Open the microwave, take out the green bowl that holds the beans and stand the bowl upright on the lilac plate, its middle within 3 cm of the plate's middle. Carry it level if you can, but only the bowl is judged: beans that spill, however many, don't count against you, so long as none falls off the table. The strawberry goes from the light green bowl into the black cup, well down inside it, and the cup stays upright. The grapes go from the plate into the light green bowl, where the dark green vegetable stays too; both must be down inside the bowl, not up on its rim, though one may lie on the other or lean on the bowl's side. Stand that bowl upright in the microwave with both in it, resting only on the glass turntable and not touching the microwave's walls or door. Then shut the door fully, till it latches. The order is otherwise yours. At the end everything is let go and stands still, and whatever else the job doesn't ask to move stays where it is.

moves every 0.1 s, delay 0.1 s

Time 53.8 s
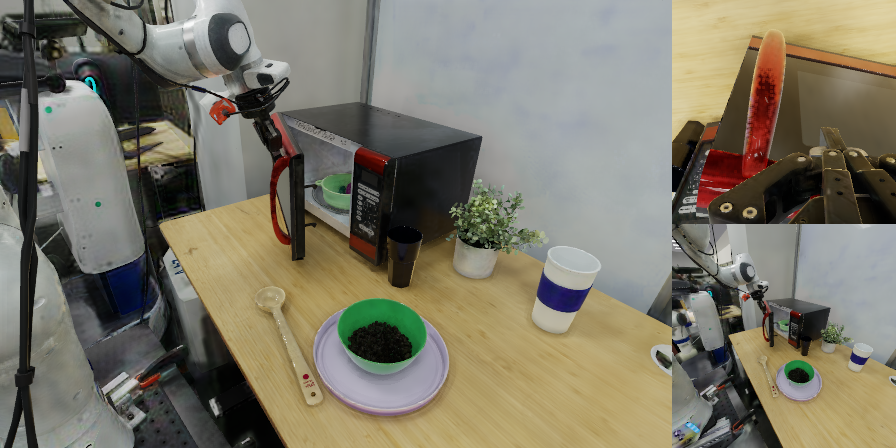C530 R474583459523597512453501588000e417482345

R534501511500492501500
R529502512500494501500
R527502512501494500500
R523501512500495500500
R522501511500496500500
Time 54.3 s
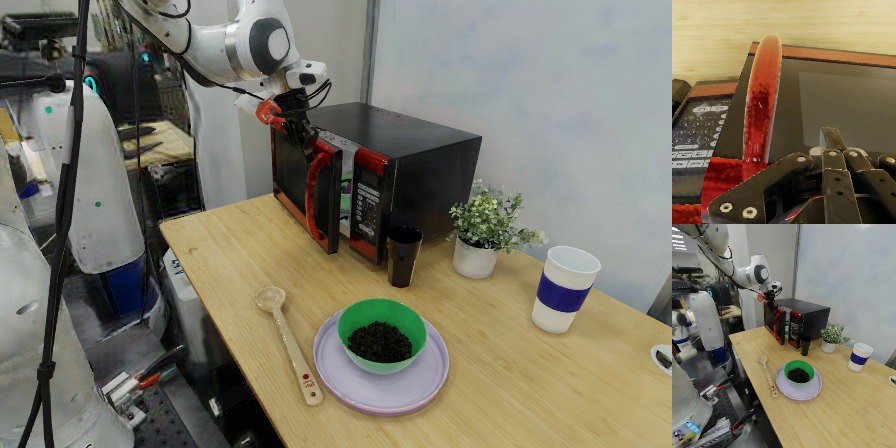C530 R489584464522597515443500582000e425485351

R519500511500496501500
R522500513501496500500
R523500514502496499500
R520500513501496499500
R508501505
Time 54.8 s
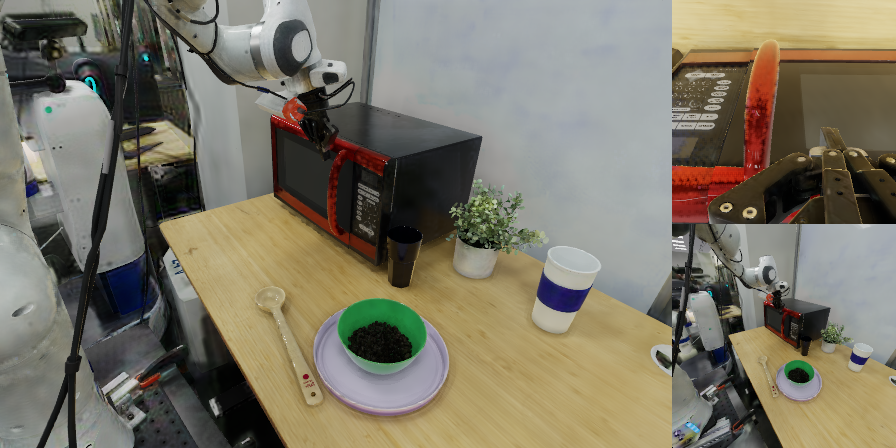C530 R498584469520597516438500578000e431488355

R503500503
R503499503
R503499503
R503499503
R503499503
R503499503
R503499503
R496497497501500500514
R489494492501500500513
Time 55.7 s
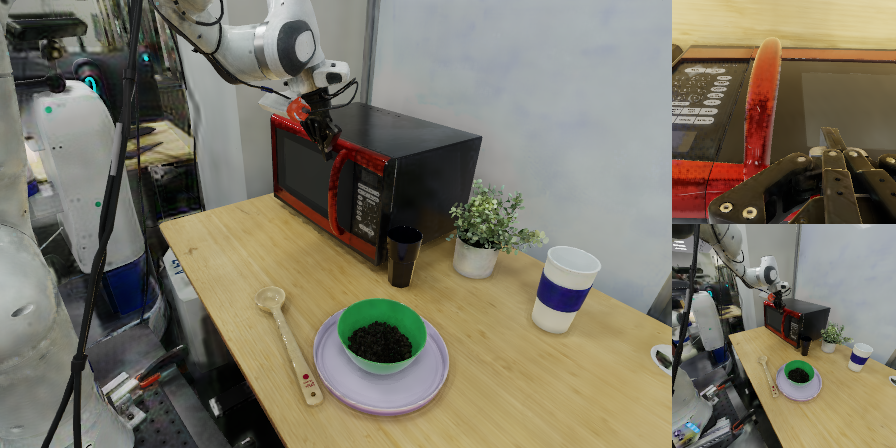C530 R498584469520597516437500578002e429487354

R475490481501500500538
R466489473500501500528
R463489471500501500540
R465489472500501500540
R472492478500500501540
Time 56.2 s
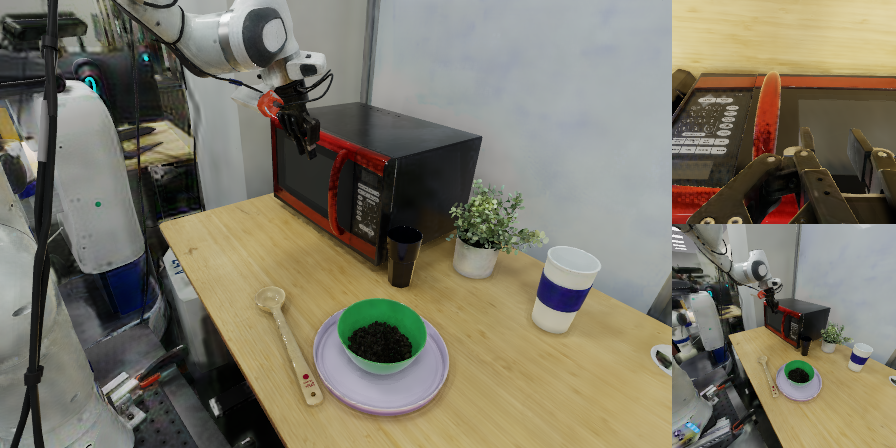C530 R483578458521597516438500578042e419483345

R479494482500500500538
R490499491500500501528
R496501496500500501518
R500502500500500500508
hold
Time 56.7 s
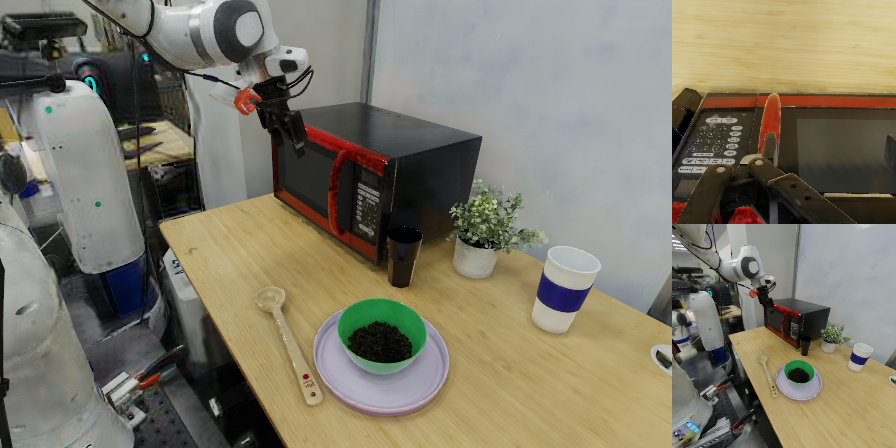C530 R477576453520597516438500578080e412481339

hold
hold
hold
hold
hold
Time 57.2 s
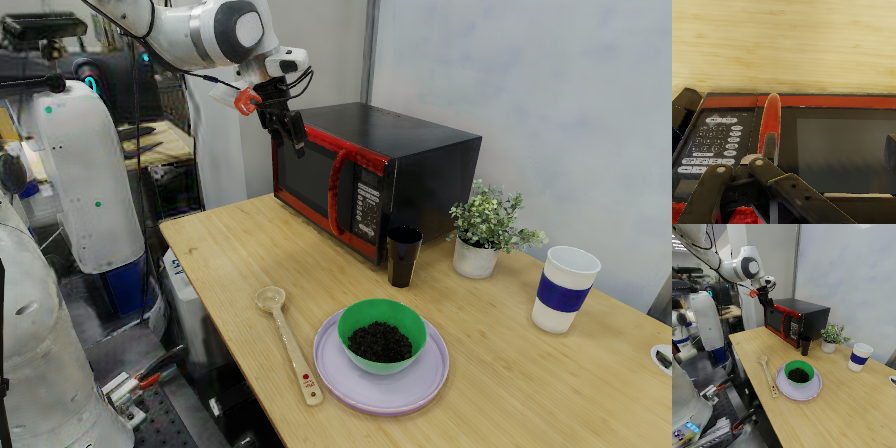C530 R477577453521597516438500578080e413481339

hold
hold
hold
hold
hold
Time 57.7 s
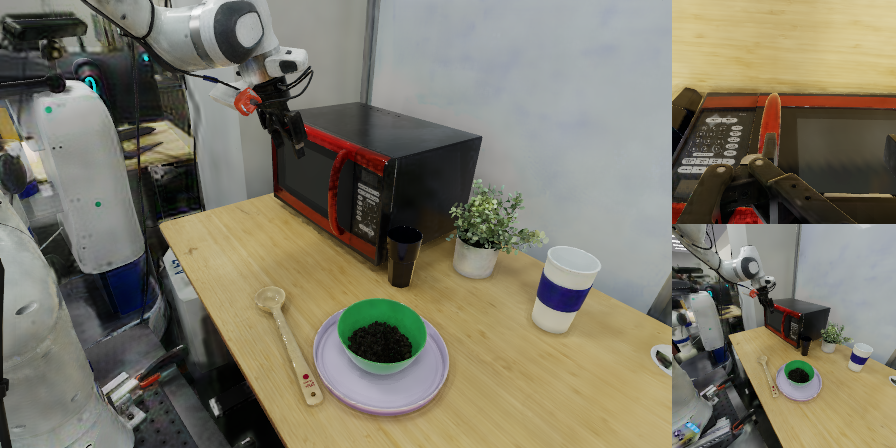C530 R477577453521597516438500578080e413481339

hold
hold
hold
hold
hold
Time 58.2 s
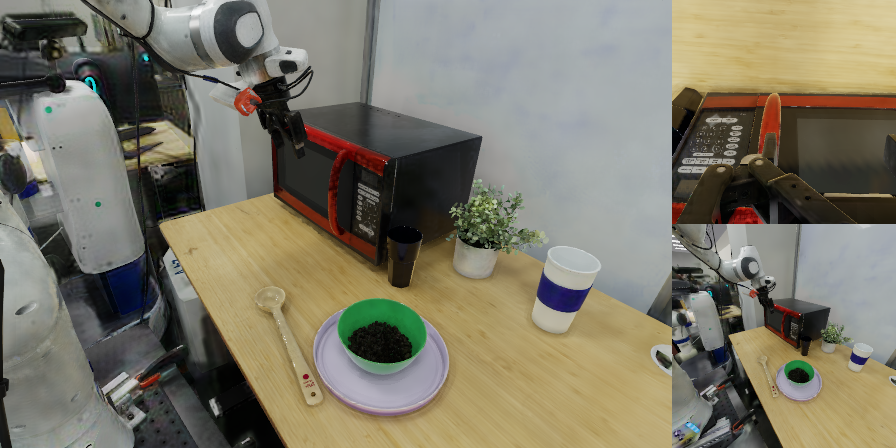C530 R477577453521597516438500578080e413481339

done
